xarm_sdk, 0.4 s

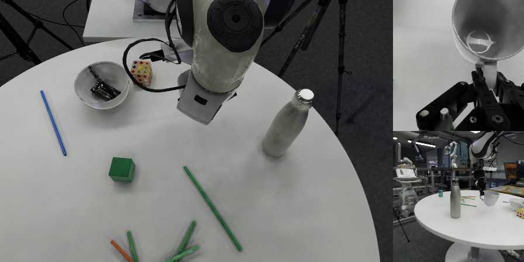R 554 122 141, -26 -8 -96, -30 95 0, 16. Camera 904 100 688, -47 1 -88, 0 100 1
arm.set_servo_cartesian([554.4, 122.3, 141.3, -180.0, -15.5, -162.7])
arm.set_gripper_position(153)

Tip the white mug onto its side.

arm.set_servo_cartesian([553.7, 120.6, 144.0, -179.9, -15.4, -162.6])
arm.set_gripper_position(0)
